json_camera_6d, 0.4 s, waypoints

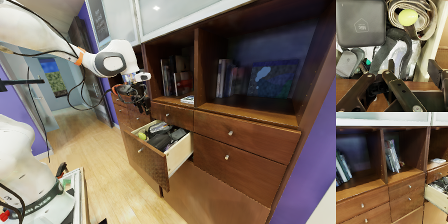R -131 1 619, 20 86 47, -76 -16 63, 53. Camera 188, -8 -93 -36
{"arm": {"position": [-0.131, 0.001, 0.619], "rotation": [-0.614, 0.482, -0.625, -0.763, -0.159, 0.627], "gripper": 0.053}}

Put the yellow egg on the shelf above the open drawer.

{"arm": {"position": [-0.139, 0.039, 0.624], "rotation": [-0.941, 0.221, -0.255, -0.309, -0.264, 0.914], "gripper": 0.053}}
